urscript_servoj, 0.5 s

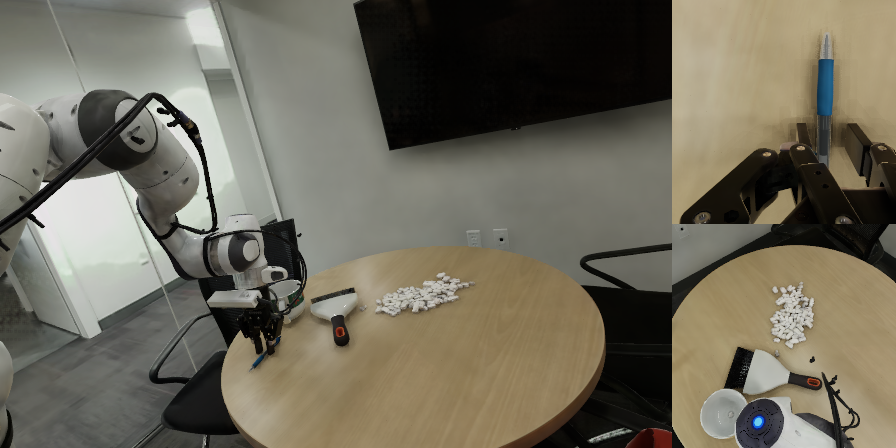R joints 14 43 5 -106 -3 138 12, 551 198 15, -18 -1 -98, -12 99 1, 33. Camera -2 -503 514, 79 56 -26, 51 -83 -24
servoj([0.2417, 0.7481, 0.0875, -1.8507, -0.0444, 2.4140, 0.2048])
rq_move(161)

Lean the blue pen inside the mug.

servoj([0.2447, 0.7526, 0.0820, -1.8464, -0.0448, 2.4205, 0.2045])
rq_move(255)
